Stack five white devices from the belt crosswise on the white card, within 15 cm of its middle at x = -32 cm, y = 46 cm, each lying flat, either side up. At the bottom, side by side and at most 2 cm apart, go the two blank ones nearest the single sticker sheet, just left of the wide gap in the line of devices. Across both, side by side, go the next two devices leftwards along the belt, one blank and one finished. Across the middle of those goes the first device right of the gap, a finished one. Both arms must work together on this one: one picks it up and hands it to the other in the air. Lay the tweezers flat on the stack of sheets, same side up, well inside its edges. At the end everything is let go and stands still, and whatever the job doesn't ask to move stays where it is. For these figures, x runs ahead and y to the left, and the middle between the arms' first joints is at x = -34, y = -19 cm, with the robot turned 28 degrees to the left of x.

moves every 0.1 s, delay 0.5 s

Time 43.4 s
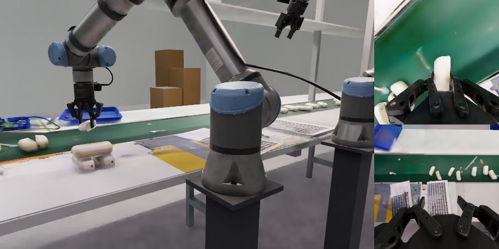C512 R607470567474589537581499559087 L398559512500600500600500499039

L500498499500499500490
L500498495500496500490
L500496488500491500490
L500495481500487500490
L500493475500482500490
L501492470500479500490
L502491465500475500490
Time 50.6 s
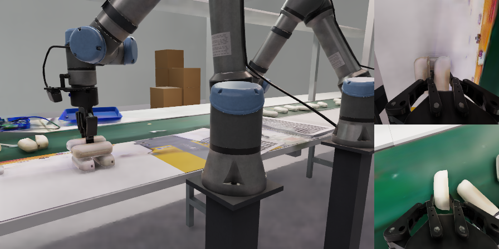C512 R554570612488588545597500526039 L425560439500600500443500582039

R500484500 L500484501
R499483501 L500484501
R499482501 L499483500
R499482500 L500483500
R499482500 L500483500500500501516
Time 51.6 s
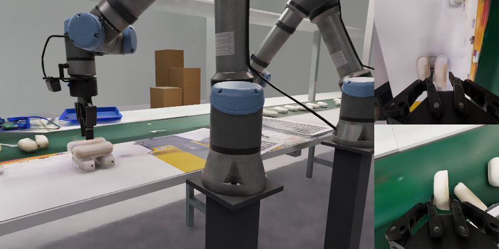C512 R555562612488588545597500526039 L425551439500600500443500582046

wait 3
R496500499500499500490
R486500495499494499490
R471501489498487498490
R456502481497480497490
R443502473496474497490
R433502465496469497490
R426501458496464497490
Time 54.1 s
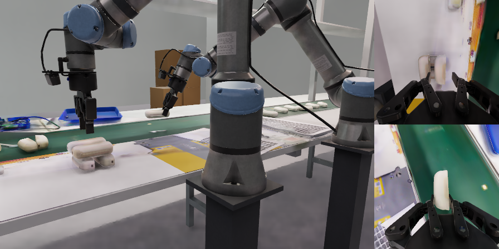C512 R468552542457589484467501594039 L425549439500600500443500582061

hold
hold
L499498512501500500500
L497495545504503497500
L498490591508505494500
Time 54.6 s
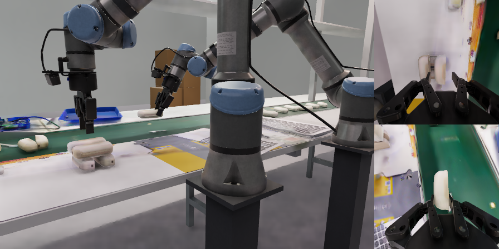C512 R465552536457588480458500591039 L425549439500600500443500582061

L508488633510508489500
L528486657510509486500
L525492606506506490500
L540493604505505490500
L553494605504505488500
L548493593503505490500
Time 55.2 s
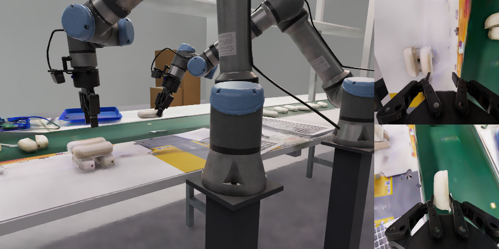C512 R465552536457588480458500591039 L425546466507599508447497585061

L544496567501504492500
L532498542500503495500
L526498537501503495500
L507501508
hold
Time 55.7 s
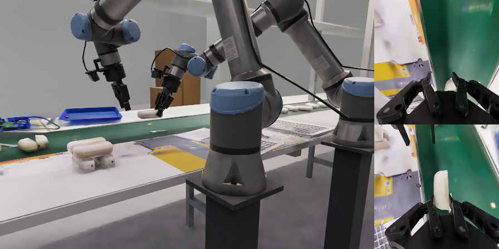C512 R465552536457588480458500591039 L444541519527595515456498590061

hold
hold
L502506501
L504511502
L506514503
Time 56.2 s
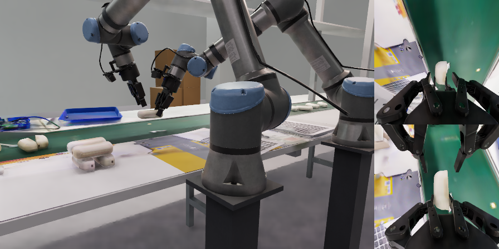C512 R465552536457588480458500591039 L452541530531594515458500591061

L507514503
L507514503
L506515503
L506515503
L506515503
L505512502
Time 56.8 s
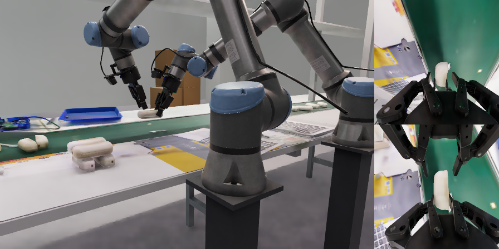C512 R465552536457588480458500591039 L454545531531594515458500591061

L504509502
L502505501499499500460
L502503501499500500460
L501501500500500500460
L501500500500500500460
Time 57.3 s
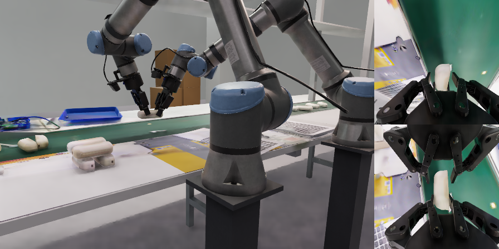C512 R465552536457588480458500591039 L456551532531594515458500591061

L501500500500500500461
L501499500500500500461
R500499501500500500517 L501499500500500500461
R500499501500500500517
R500498501500500500517
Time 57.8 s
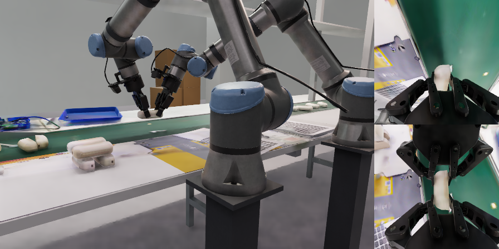C512 R465552535458588480457500591039 L456552532531594515458500591039

R500498501500500500511
R502494502 L497495499
R505489503 L493491497
R507485503 L490487496
R508485502 L489487495
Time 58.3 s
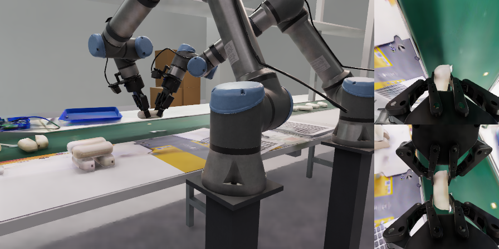C512 R465552536458588480458500591056 L456552532531594514458500591038

R507486502 L489487496
R507486503 L488488495
R507486503 L488487496
R508485503 L488487495
R505491501 L492491498
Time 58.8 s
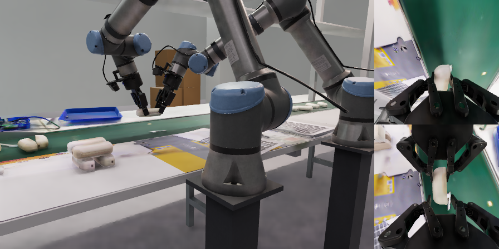C512 R467548537458588480458500591056 L454549531531594514458500591038

R503496500 L496496499
hold
hold
L495499495500498500490
L484496480499490501490
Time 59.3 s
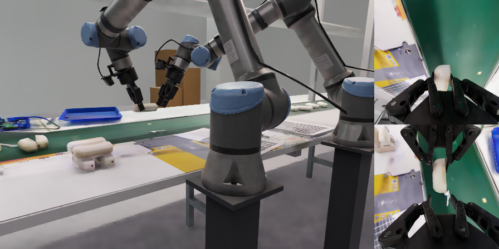C512 R470542538457588480458500591056 L450544529531594514458500591038

L470492457499480501490
L459490433499469501490
L455489413499461501490
L457490399499454501490
L465492389499449501490
L475497386499446501490
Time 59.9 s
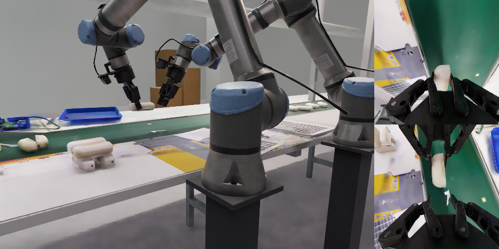C512 R470542538458588480458500591056 L445542522529594517448500586038

L487501388500445500490
L498506395501447500490
L508510406502450500490
L513513421502456500490
L515513438502463500490
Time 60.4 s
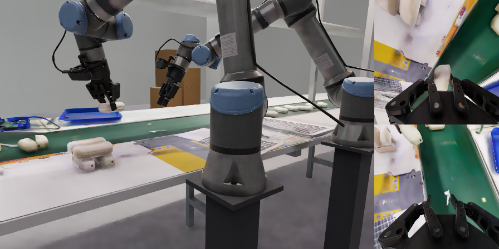C512 R470542538458588480458500591056 L427538477509595530405500530038

L513511455502471500490
L510507473501482501490
L505504489500492500490
L502502498
L500501500
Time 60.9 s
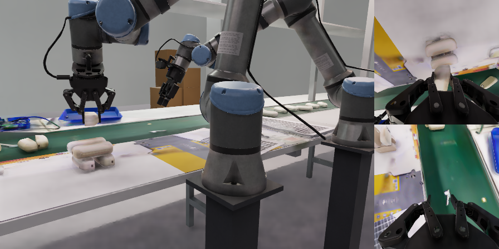C512 R470542538458588480457500591056 L429542436486594530410500457038

hold
hold
R502500500500501499500
R507500499499504498500
R515501499498508496500
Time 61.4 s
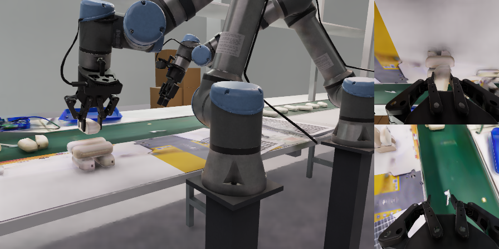C512 R470542538458588480457500591056 L432544430481594528418500443038

R523502498496511495500
R531502497496515493500
R539503496495518491500
R546504496495521490500
R552505495494523489500
R557507494494526488500
R562508494495528488500
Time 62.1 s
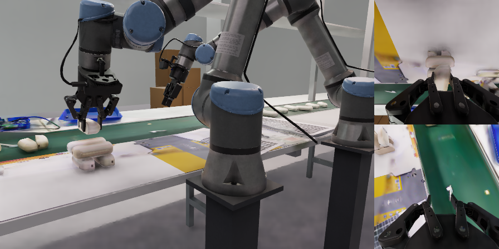C512 R477542537461590481469506595056 L432544430481594528418500443038

R565509494496529488500
R569510494496530488500
R570511494497530488500
R572513495498530488500
R571513495499530489500
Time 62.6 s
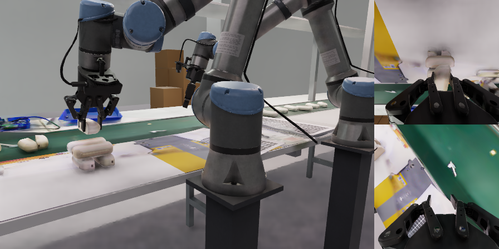C512 R501545534471595486508517598056 L432544430481594528418500443038

R570514496499530490500
R567515496500528491500
R563515497501526491500
R558514497502524492500
R551513497502521493500
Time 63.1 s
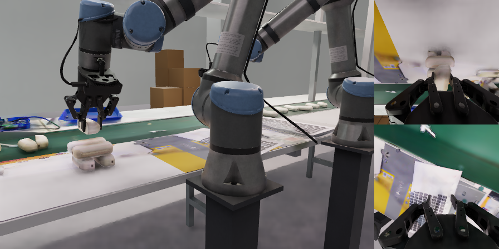C512 R533550531484598492555515582056 L432544430481594528418500443038

R544512498502518495500
R536510499502514496500
R527507500502511497500
R516504500501507498500
R507502500500503499500
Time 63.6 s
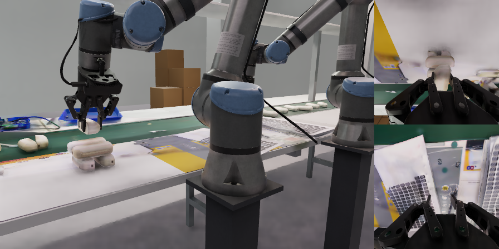C512 R562556529496600498585505553056 L432544430481594528418500443038

R502501500
hold
hold
hold
R501506501500499500472
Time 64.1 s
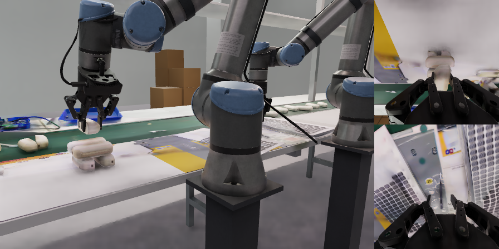C512 R573559529500600500592500539056 L432544430481594528418500443038

R502512501500497500472
R502516501500496500474 L500506500
R502516500500495500490 L500512500
R501516500 L500517500
R500516500 L501516500
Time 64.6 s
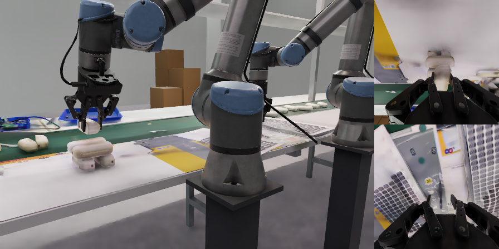C512 R573560529500600500592500540054 L432544430481594528418500443038

R499511500 L501510500
R500507500 L501507500
R500505500 L500506500
R500504500500500500472 L500505501500500500540
R500502500500500500472 L501502501500500500540
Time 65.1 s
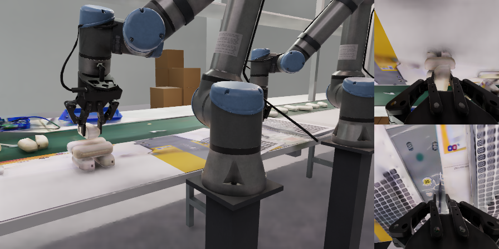C512 R574567529500600500589500545028 L431549430481594528418500443038

R500500500500500500474 L501500501500500500540
R500500500500500500491 L501500500500500500540
R499500500500500500493 L501496500500500500527
R499500500500500500493 L501492500500500500514
R499499500500500500493 L500490500
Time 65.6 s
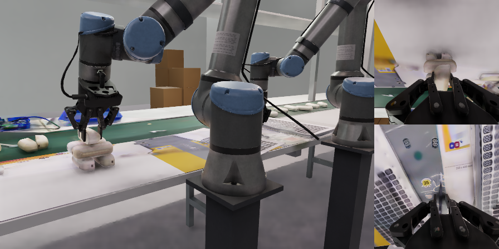C512 R574570529500600500589500545009 L431551430481594528418500443047

R499493500 L500488500
R500488500 L500486500
R500484500 L499483500
R500484500 L499483500
R499484500 L499483500
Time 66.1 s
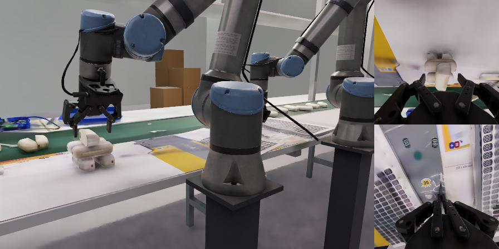C512 R574570529500600500589500545007 L432549430481594528418500443087

R499484500 L500484500
R499490500 L500490500
R500495500 L500495500
hold
hold
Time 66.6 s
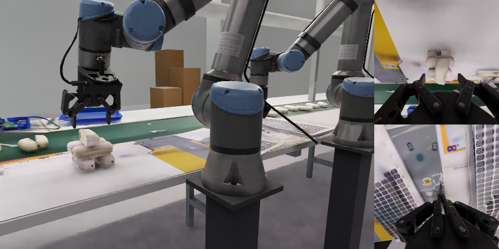C512 R574563529500600500589500545007 L432542430481594528418500443087

R504500506
R515499522
R532497543
R550495558
R563494563
R571495559
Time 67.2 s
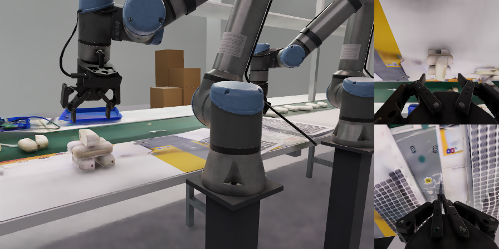C512 R574561529500600500589500545007 L432539430481594528418500443087

R571495550
R561496537
R541497522
R519499510
R505499502
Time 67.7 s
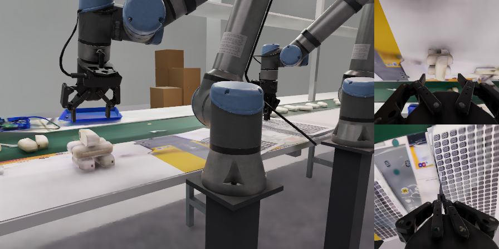C512 R596559553500600500589500545007 L431539430481594528418500443087

hold
hold
hold
hold
R500505500
